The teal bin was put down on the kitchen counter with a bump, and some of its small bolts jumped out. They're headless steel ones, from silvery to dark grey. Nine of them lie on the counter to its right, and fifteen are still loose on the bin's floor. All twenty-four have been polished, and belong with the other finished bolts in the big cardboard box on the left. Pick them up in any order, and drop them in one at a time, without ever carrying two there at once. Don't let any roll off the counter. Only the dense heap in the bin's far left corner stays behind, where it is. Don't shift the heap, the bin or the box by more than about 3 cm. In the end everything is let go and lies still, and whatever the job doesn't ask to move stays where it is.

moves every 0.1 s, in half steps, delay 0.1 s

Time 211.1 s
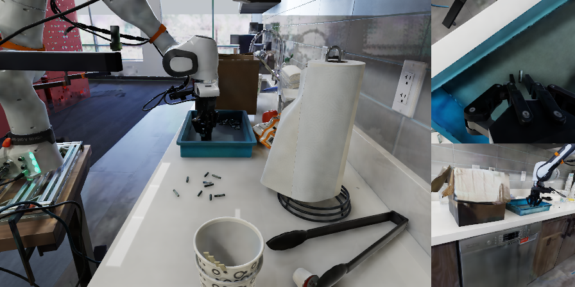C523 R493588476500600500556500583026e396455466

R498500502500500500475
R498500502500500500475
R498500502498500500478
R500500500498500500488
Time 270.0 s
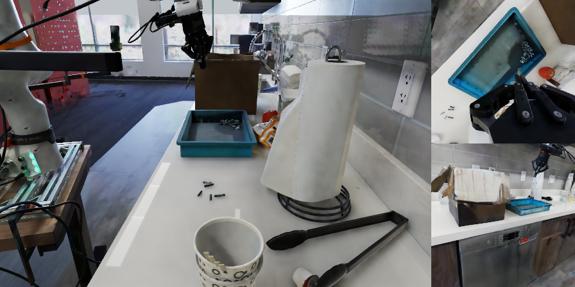C523 R492523492521597515569474567005e360440464

R513398632505488493496
R512410616505488495496
R515426601503490495496
R518440586502490498496
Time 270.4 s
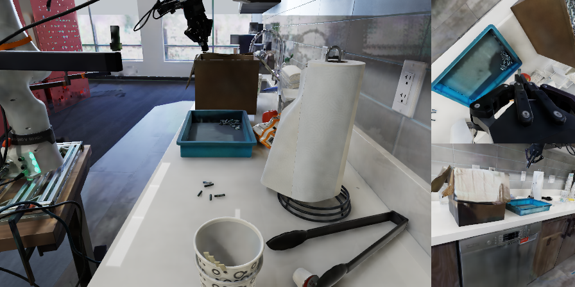C523 R493510513527594520563467570005e360440466

R522456583502492498496
R524464585500492498496
R524470585500492498496
R527476589499492496496
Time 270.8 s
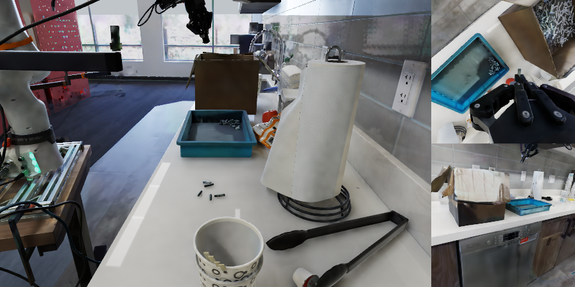C523 R493505526529593523559464572005e362441467

R531480592499492494496
R533482591500492492496
R536484593500494492496
R536484593500494492496
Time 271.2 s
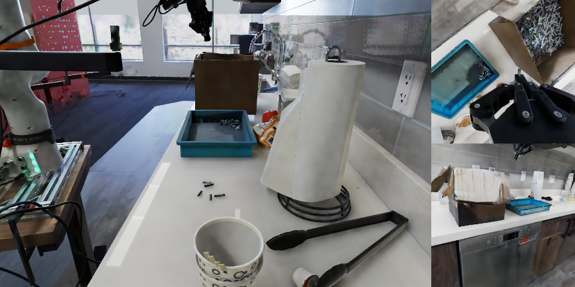C523 R494504540530592525556462574005e368442469

R536484593500494492496
R538484595503494493496
R538484595503496493496
R540484592503496493496
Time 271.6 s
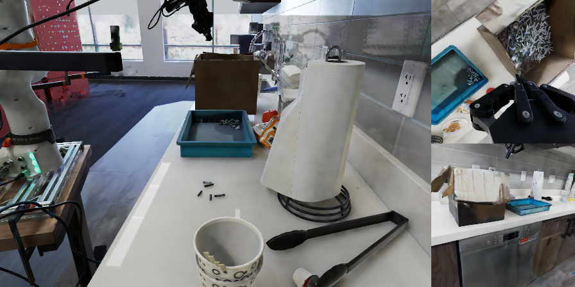C523 R496504555532591527552460575005e374444471

R540484594501496494496
R539484590501498494496
R539484580501498494496
R538484564
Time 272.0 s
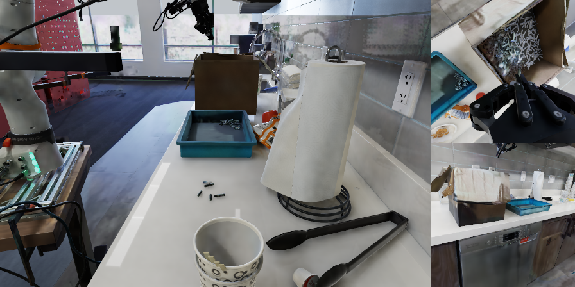C523 R497504569534590528549458576005e381448475

R536484550
R535482536500500498496
R531482527
R528484517
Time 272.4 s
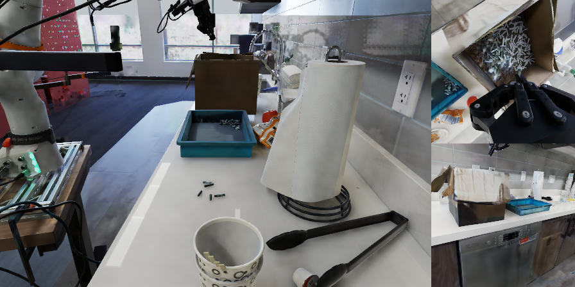C523 R499504579535589530547455576005e387451478

R525486512498502498496
R524486508
R522486506
R523486506
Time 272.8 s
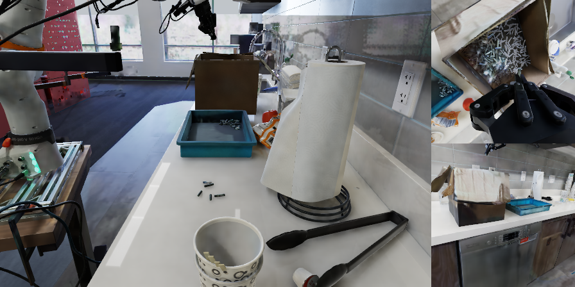C523 R500504583536588531546454576005e389453480

R522486500
R521488494
R520488488
R519488484494502501496
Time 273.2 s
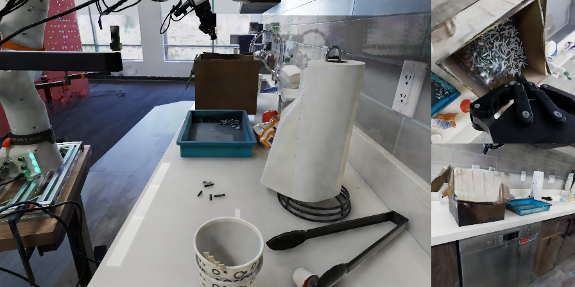C523 R501503585536588532545454576005e390454481

R519486482494502501496
R519486480494502501496
R517488485
R512492490
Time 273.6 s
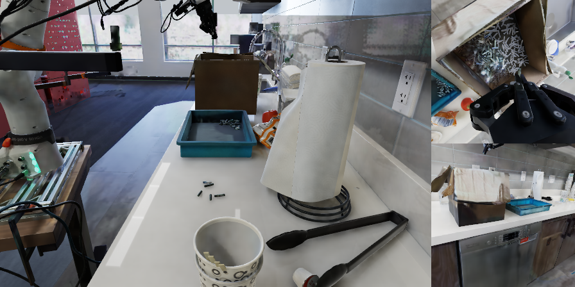C523 R502502584536588530546455577005e391455482

R507498495
hold
hold
hold
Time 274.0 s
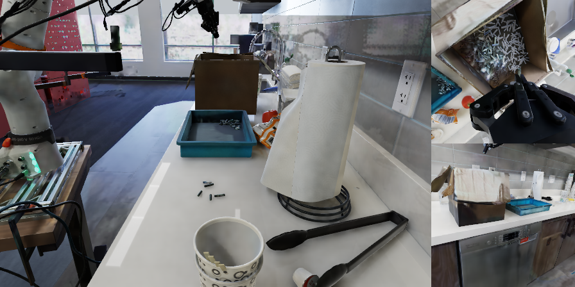C523 R503502583536589529547456577005e392456482

hold
hold
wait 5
R496498491498498498516
R497498484496496499516
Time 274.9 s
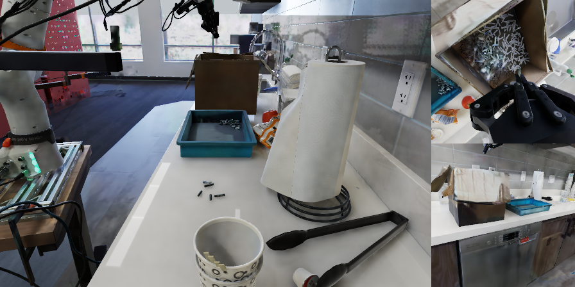C523 R503502583536589529547456577006e392456482

R499502453494494501514
R500506425494492501505
R499512398492492501500
R493518385494492503500
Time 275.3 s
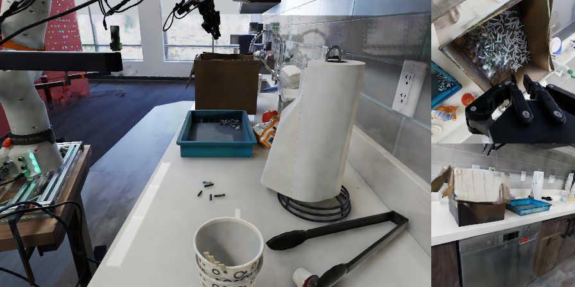C523 R505502579535589528544457579021e392455480

R487522388494494503500
R482526393496494503500
R483532397496492501500
R484534403496492501500
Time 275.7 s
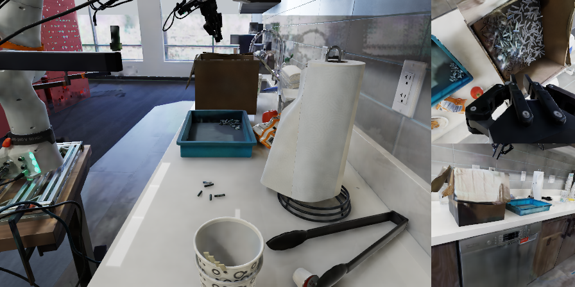C523 R506505564532591526542462582021e388451475

R485534401496492499500
R487534401496492499500
R488532403498492498500
R489532400498492498500
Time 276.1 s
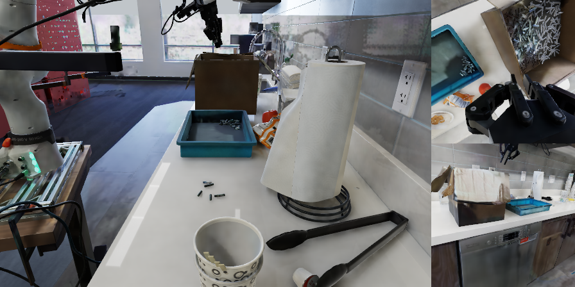C523 R506510550530593524539466585021e384448471

R491532398496492499500
R491530400496492499500
R491530400496490499500
R492530402496490499500
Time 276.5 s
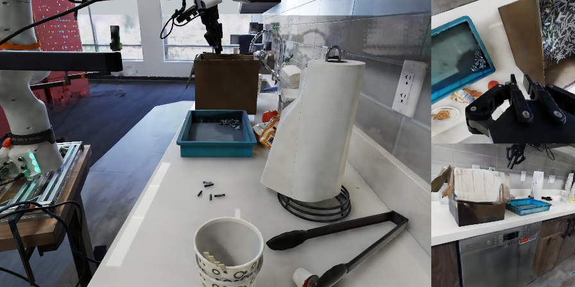C523 R506515536527594522535469588021e381446468

R492528404496490499500
R492528404496490499500
R492528404496490499500
R492528404496490499500
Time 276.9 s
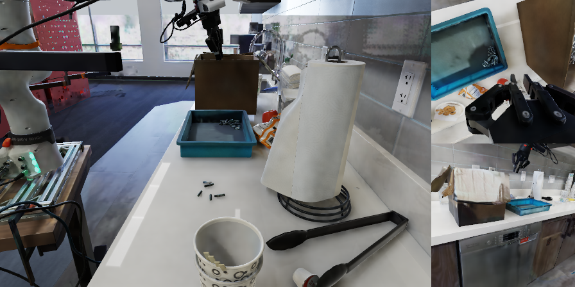C523 R506520522524595520531473591021e379445466

R492530404496490499500
R492530402496490499500
R491528406496490501500
R491528406496488501500
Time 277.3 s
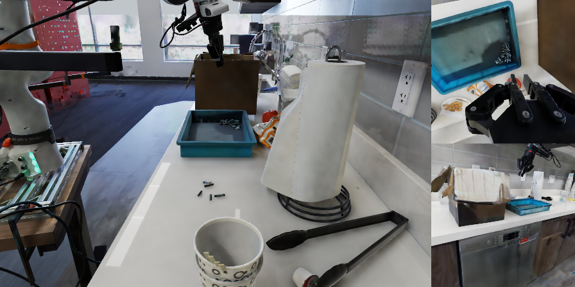C523 R507525508522596517526477594021e378445464

R491528406496488501500
R489526408496488501500
R489528407496488503500
R489528407496488503500
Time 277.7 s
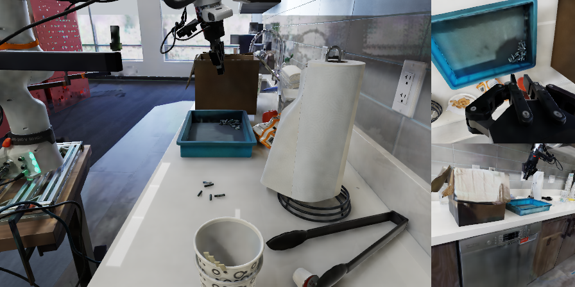C523 R507530494520597515520481596021e378445462

R489528408496488503500
R491528410497488505500
R491530410497488505500
R496532413497488505500
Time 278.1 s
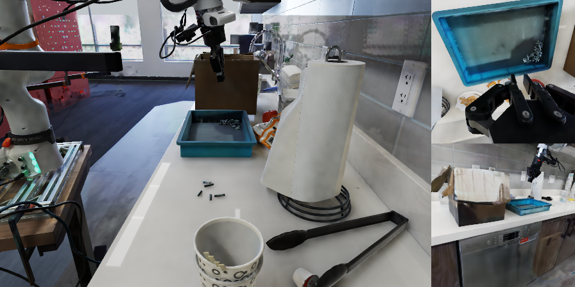C523 R507534480518598513515485598021e378445459

R498536411497488505500
R499538411495486505500
R501538410495486505500
R503538408495486505500
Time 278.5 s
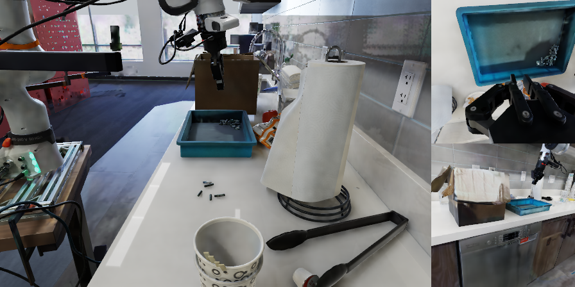C523 R506539467515598511509487599021e380446457

R505536406495488505500
R507534407495488505500
R509532405495488505500
R513532404495486505500
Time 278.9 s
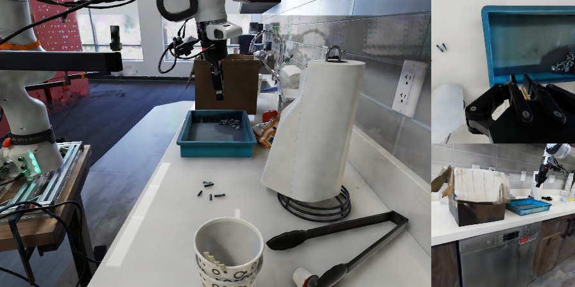C523 R506544454511599509504490599021e382447454

R513532406495486505500
R515532406495486505500
R515532406495488505500
R515532408495488505500
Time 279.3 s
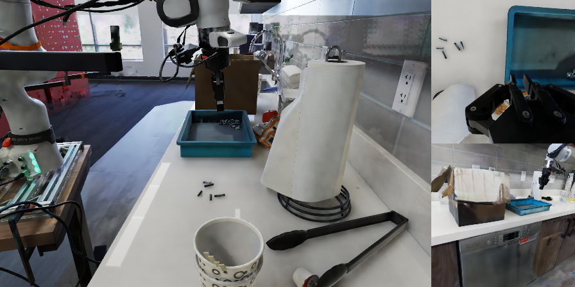C523 R506549440509599507498494600021e386449450

R515532406497488505500
R516534403497488505500
R516534403497488505500
R516536403497490505500
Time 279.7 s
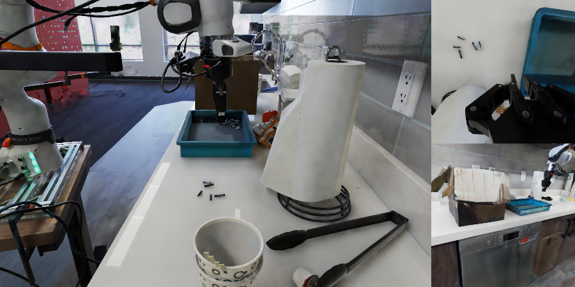C523 R506553426506600505493496600021e390452446

R516536403497490505500
R517536407496490503500
R517540407496490503500
R515544408498490502500
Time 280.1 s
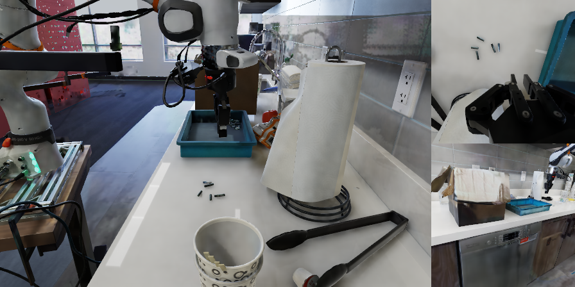C523 R506559413504600503488498599021e394455441

R515546408499490504500
R516552410499492504500
R517554415498492502500
R517554426498492502500
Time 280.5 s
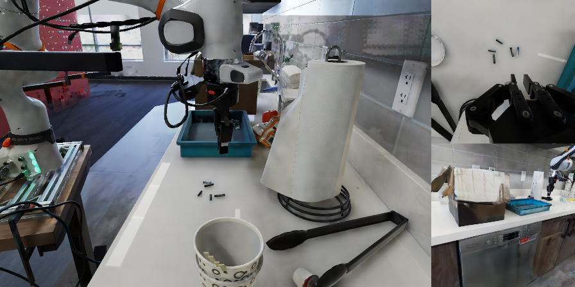C523 R507565400502600501485499599021e398460436

R517546440498494502500
R518542454
R516538466498496500500
R515534473
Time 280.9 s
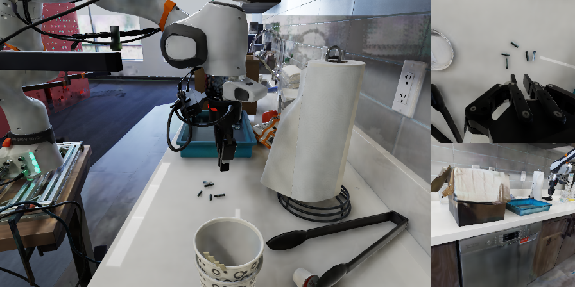C523 R507572393500600501482499598021e402465433

R514530477
R514526477
R514524477499496496500
R514524477
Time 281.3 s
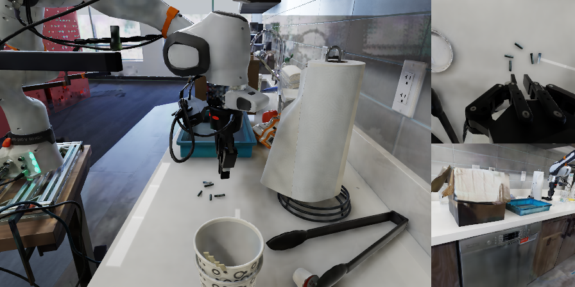C523 R507576391498600501481499598021e403467431

R514524477
R514522479
R515518481
R515512483
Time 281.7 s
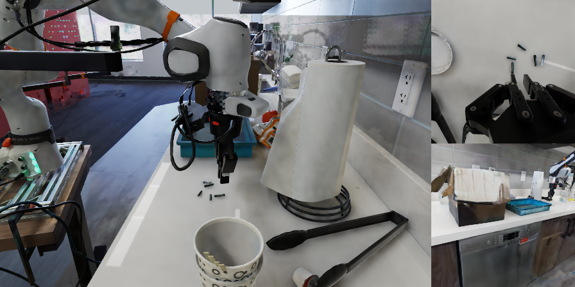C523 R507578390498600501480498598021e404468430

R515508485
R515506485
R514506487
R509506492
